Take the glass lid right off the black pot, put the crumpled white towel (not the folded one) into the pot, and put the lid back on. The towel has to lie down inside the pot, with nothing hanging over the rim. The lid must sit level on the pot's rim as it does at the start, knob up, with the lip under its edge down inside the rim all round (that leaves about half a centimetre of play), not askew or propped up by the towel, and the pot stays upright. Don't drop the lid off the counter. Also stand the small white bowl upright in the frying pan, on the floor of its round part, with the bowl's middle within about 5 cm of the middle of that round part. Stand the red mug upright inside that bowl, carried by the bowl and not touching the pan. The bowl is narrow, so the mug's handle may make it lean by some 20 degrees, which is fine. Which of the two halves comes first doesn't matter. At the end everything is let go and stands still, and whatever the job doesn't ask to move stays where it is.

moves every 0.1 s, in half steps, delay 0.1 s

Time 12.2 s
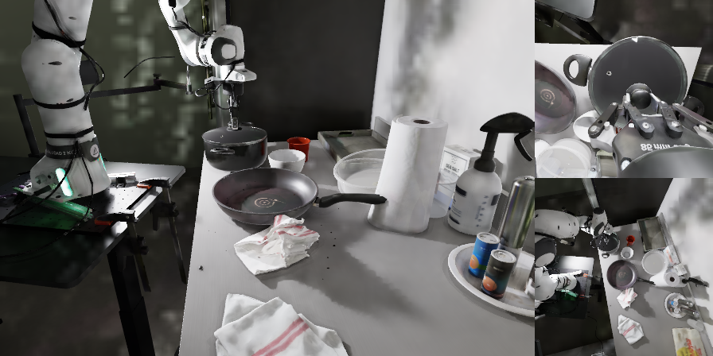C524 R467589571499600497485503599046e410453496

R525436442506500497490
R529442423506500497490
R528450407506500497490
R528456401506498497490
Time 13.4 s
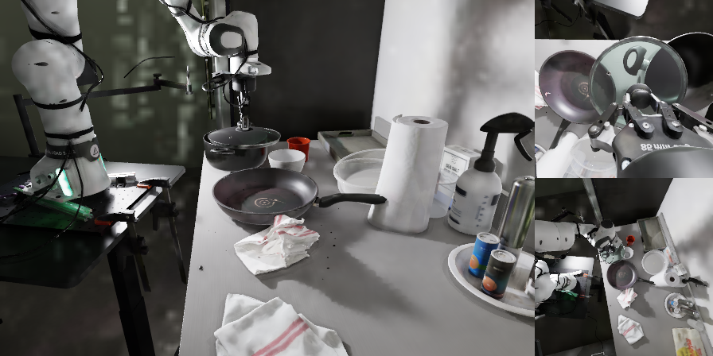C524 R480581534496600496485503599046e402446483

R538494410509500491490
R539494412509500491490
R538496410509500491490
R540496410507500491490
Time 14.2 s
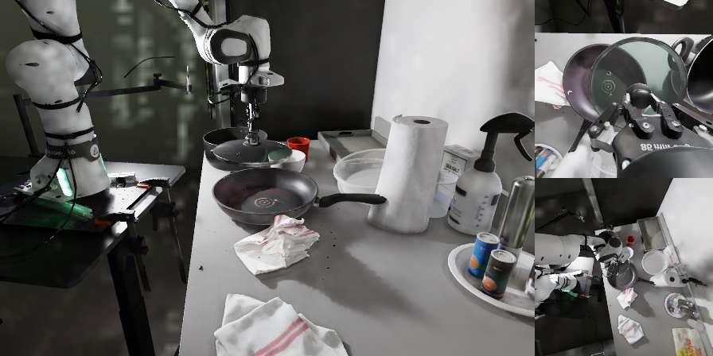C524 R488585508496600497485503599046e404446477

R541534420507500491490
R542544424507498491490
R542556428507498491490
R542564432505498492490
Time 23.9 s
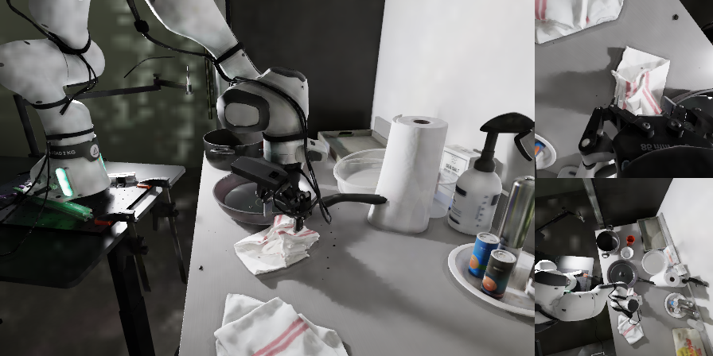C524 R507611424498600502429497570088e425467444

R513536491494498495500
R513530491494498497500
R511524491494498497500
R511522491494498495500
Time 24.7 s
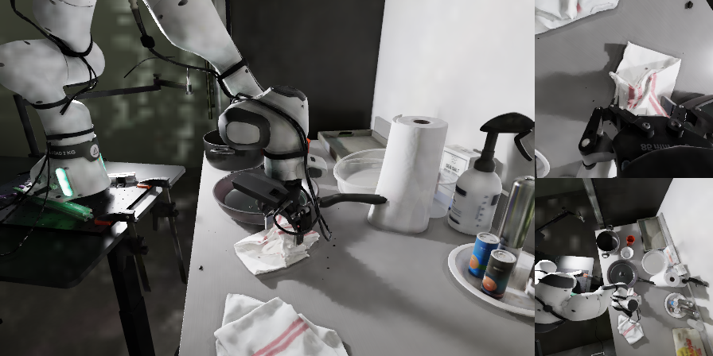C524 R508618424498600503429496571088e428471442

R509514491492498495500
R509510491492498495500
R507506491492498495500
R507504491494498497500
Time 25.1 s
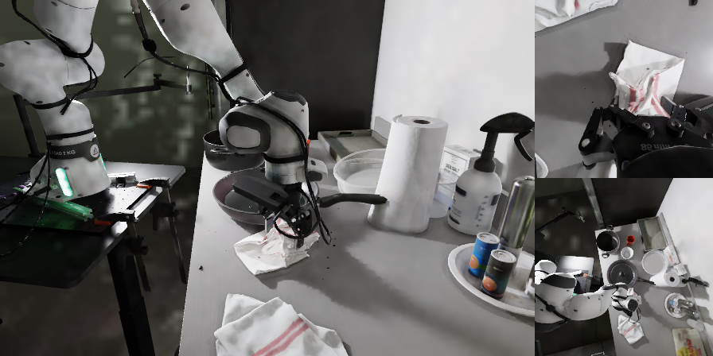C524 R508620424498600503429497570088e429472442

R507504491494498497500
R505504494494498497500
R504504498
hold
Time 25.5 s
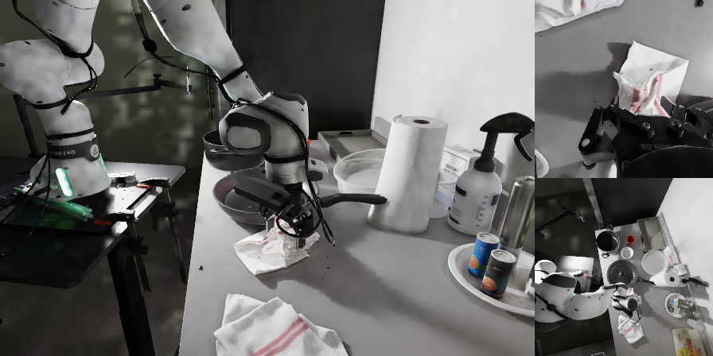C524 R509620423500600500427500569088e430473443

hold
hold
R496498500
R496498500
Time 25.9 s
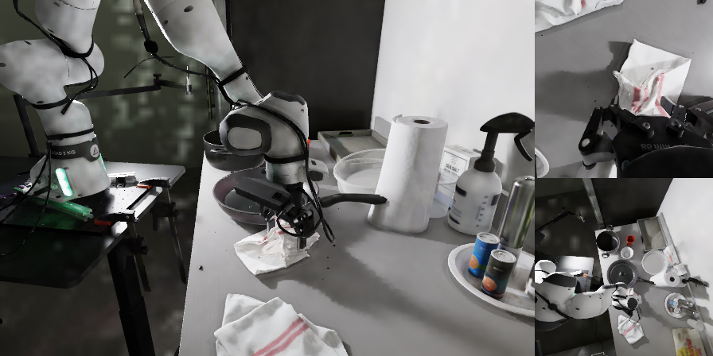C524 R510620423500600500428500569088e430473443

R496498500
R496498500
R496498500
hold
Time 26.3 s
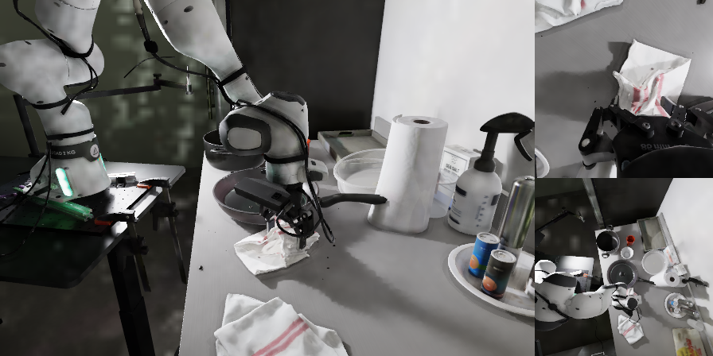C524 R509620423500600500428500569088e430473443

hold
hold
hold
hold
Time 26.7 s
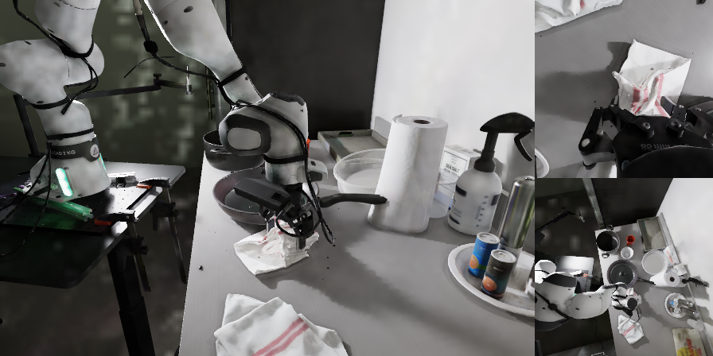C524 R509620423500600500428500569088e430473443

hold
hold
hold
hold
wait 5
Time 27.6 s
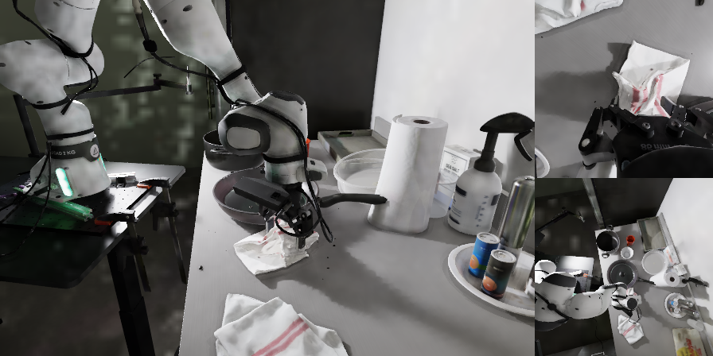C524 R509620423500600499428500570088e430473443

hold
hold
hold
R500500502502500500460
R500500502502500500460
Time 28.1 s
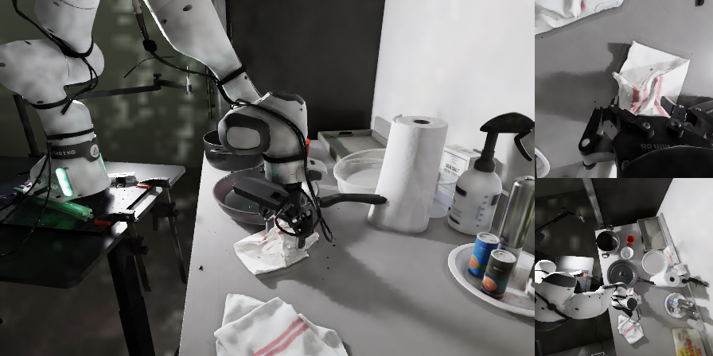C524 R509620423500600499428500570085e430472443

R500500502502500500460
R502500502502500500460
R500502502500500500460
R496508504502500502460
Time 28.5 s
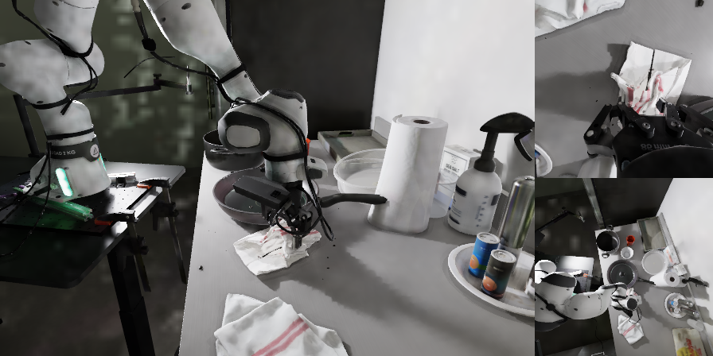C524 R510618422501600499428501570057e429472443

R495516506502500502460
R489526509502500504460
R485536511503500506466
R487536509503500506466
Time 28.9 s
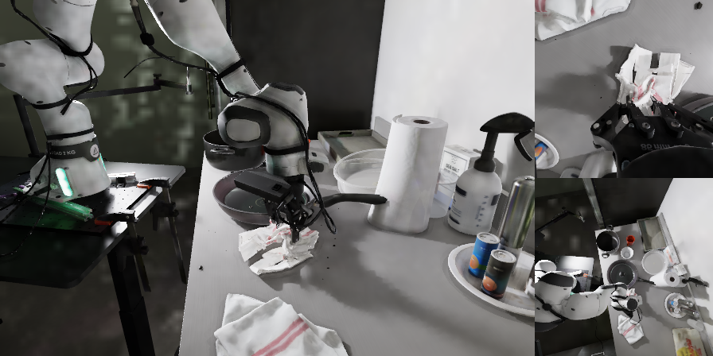C524 R511616422502600499428503570034e428470444

R487536509503500506466
R487536509503500506490
R487536509503500506490
R487536509503500506490
R487536509503500506490
R487536509503500506490
R487536509503500506490
R487536509503500506490
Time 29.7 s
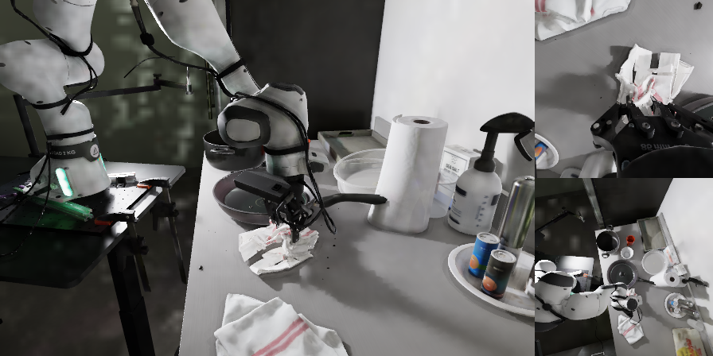C524 R511616422502600499428503570034e428470444

R487536509503500506490
R487536509503500506490
R487536509503500506490
R488524499503500506490
R487512489503500506490
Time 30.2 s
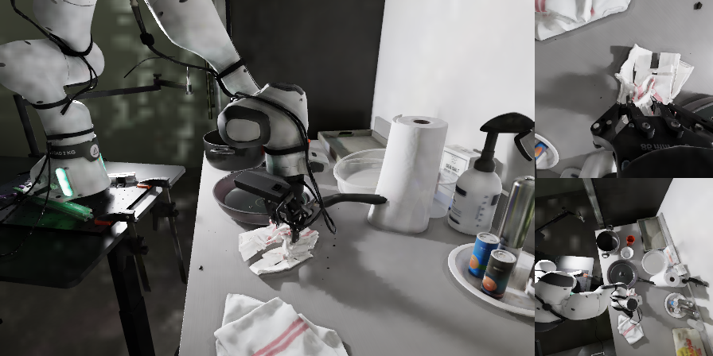C524 R511616422502600499428503570034e428470443

R488498477503500506490
R487484467503500506490
R487462461503502506490
R488440459503504506490
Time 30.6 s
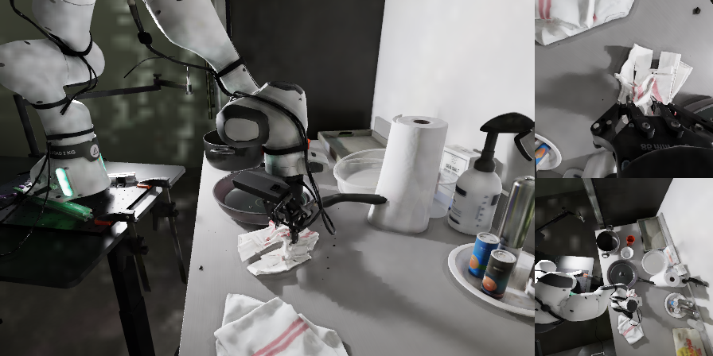C524 R509614418502600498429502571034e426469443

R490418475504506504490
R489404491504506504490
R484402521504508504490
R476408546506508503490
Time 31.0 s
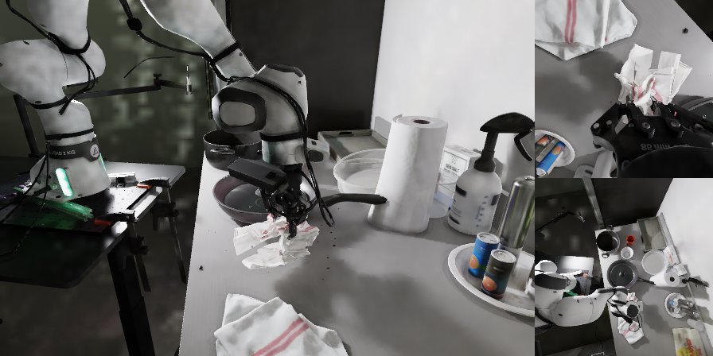C524 R509603413501600497432503573034e421464443

R468422573506510503490
R465434587506514503490
R464448597504514504490
R465454603504516504490
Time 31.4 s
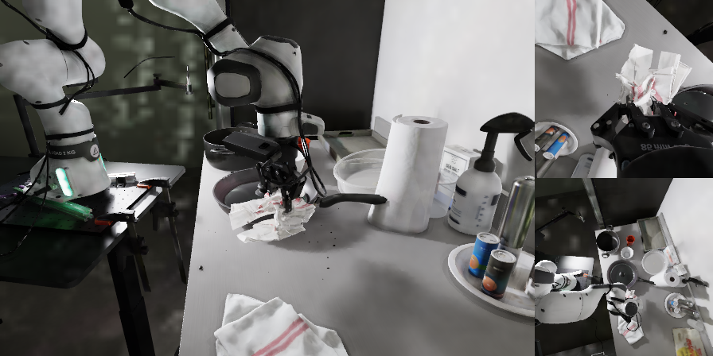C524 R506593423501600498435502576034e415456449

R467460603504516502490
R467464603504516502490
R469466601504516502490
R471468601502516502490
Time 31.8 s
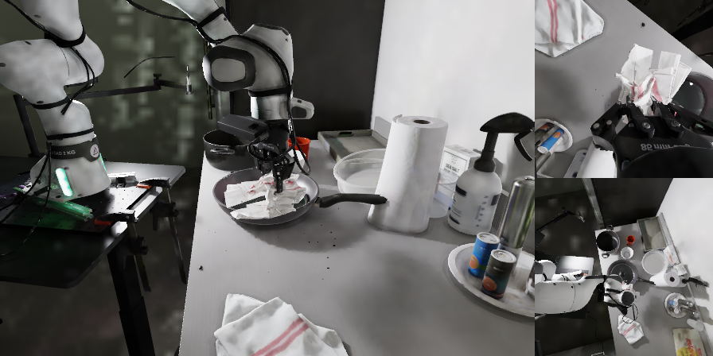C524 R501589437500600499439501579034e410451455

R473470601502516500490
R475472603504516500490
R475474603504516500490
R477474600504516500490
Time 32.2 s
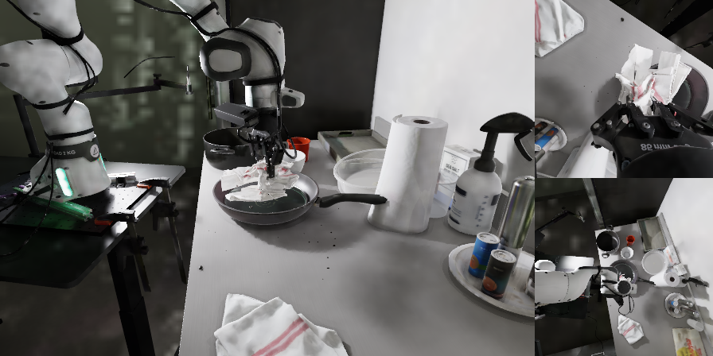C524 R497586451500600499444501583034e406448461

R479476600504516500490
R479476600504516500490
R481478602504516498490
R481478602502516498490
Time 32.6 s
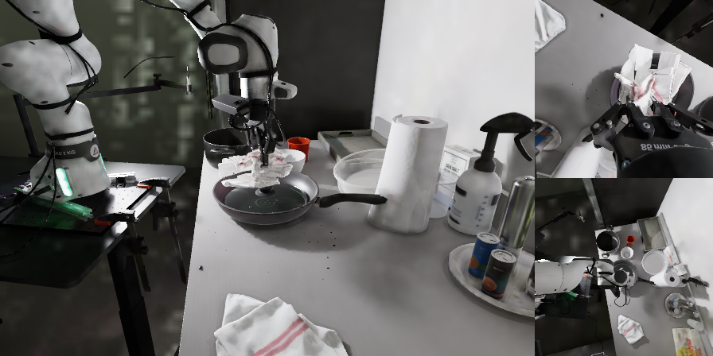C524 R494584465499600499449501586034e402445466

R481478602502516498490
R481478602504514498490
R481480600504514500490
R481480600504516500490
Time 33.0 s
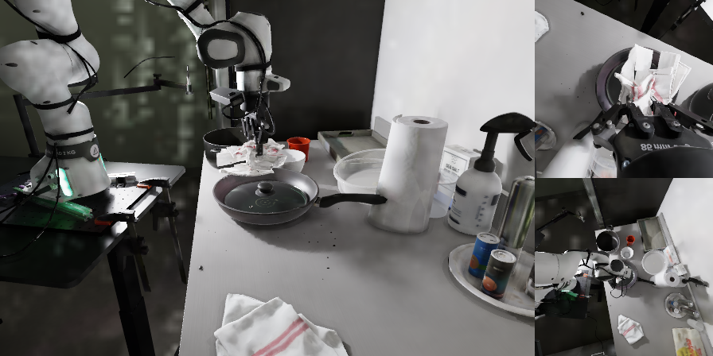C524 R490582480500600498453501588034e399444470

R481482602504516500490
R481482602504516500490
R479482604504516500490
R479480602504516500490
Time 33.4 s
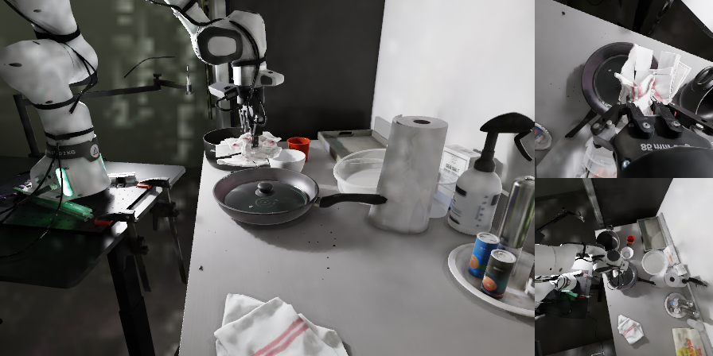C524 R487581494500600498458502591034e397443473

R479480602504516500490
R479482602504516502490
R477482602504516502490
R477482602502516502490
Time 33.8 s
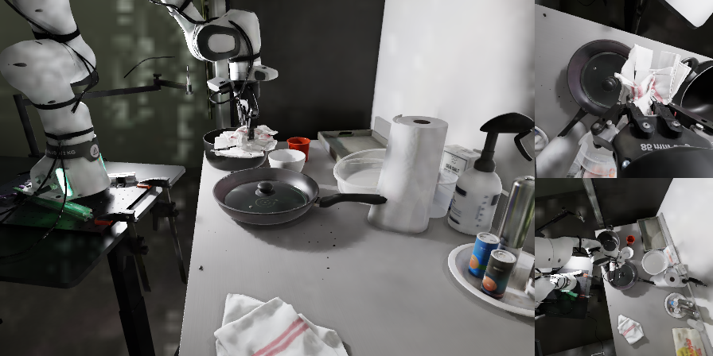C524 R484580508501600499464502593034e396443476

R477482604502516502490
R479482604502516504490
R483482604502514504490
R485482602502514504490
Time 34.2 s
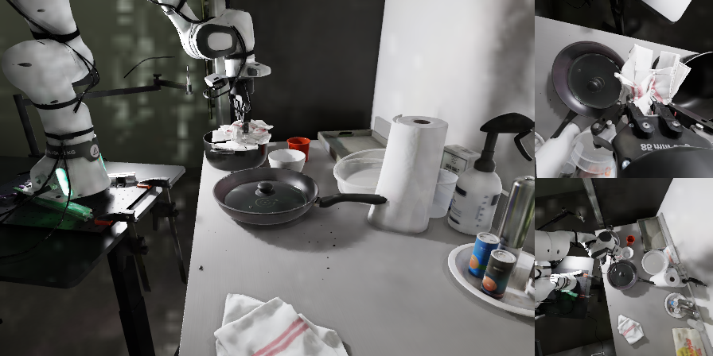C524 R479579523502600499470501595034e395443479

R485484604502514504490
R485488606500514504490
R483492608501514506490
R485496608501514506490
